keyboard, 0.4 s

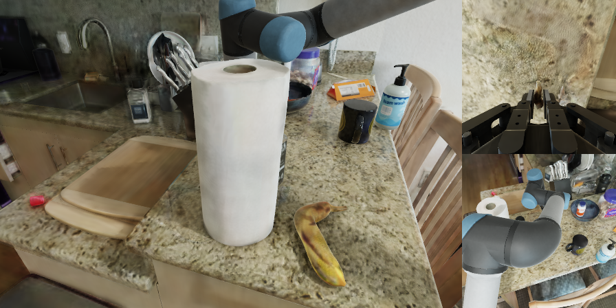R 27 320 699, 6 98 20, -97 1 26, 12. Camera 384, -1 52 85, 100 2 0

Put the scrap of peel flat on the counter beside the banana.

> d45 r33 s24 q2 x12
